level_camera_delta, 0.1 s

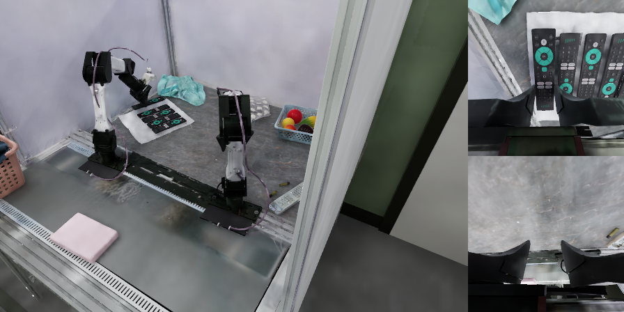R -12 811 1022, 10 99 13, 81 0 -59, 69. L -490 846 1487, 43 84 34, 62 1 -79, 44. Camera 902, 0 64 77, 100 0 0

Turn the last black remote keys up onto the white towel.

R500500500500500500501 L499514502500500500456
